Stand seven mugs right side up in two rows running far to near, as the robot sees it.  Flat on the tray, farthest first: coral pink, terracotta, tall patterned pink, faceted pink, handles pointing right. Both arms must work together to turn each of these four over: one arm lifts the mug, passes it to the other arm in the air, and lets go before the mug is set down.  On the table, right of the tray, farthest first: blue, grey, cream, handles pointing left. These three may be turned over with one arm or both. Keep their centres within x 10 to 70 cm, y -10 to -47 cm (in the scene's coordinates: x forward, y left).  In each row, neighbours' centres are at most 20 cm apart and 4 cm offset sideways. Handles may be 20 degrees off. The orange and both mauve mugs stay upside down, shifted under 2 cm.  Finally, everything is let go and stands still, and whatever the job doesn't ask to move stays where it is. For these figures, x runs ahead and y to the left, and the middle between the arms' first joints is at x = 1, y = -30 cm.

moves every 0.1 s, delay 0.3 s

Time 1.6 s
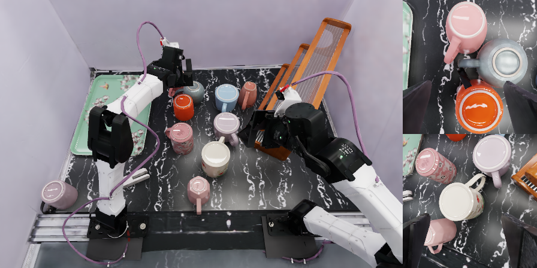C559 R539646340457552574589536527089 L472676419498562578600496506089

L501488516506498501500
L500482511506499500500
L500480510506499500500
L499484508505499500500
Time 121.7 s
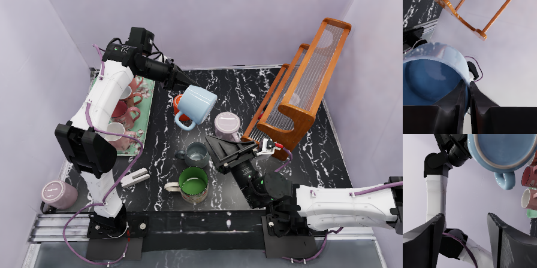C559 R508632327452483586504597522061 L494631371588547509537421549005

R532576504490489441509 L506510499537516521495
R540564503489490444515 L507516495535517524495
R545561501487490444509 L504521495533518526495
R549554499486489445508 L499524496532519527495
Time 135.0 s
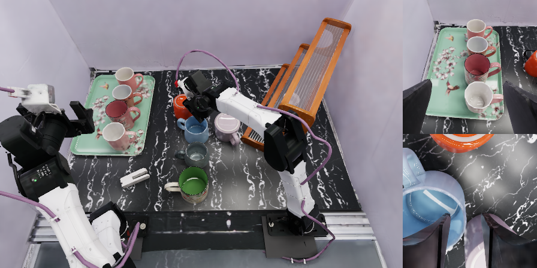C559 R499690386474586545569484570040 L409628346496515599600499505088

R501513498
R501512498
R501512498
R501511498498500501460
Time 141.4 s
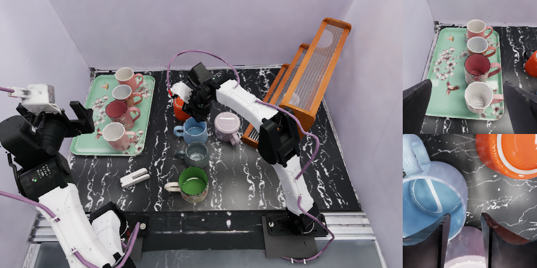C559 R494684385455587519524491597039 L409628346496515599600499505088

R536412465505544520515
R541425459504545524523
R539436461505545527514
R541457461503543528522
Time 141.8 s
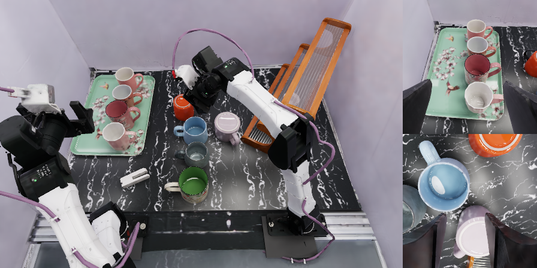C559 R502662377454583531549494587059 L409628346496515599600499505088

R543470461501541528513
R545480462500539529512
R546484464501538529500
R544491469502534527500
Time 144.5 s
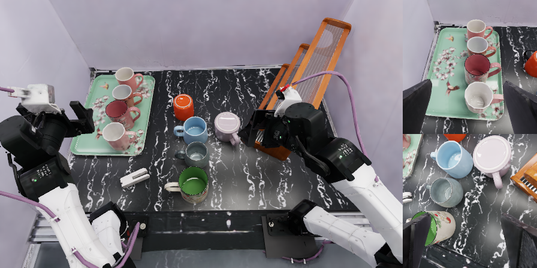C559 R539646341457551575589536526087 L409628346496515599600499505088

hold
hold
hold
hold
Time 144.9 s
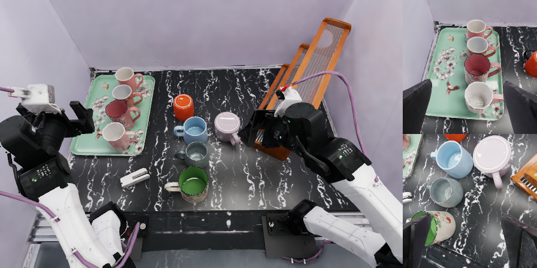C559 R539646341457551575589536526087 L409628346496515599600499505088

hold
hold
hold
hold
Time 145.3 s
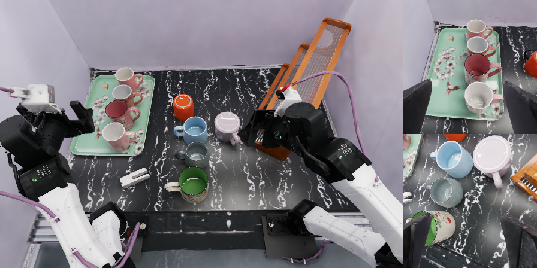C559 R539646341457551575589536526087 L409628346496515599600499505088

done
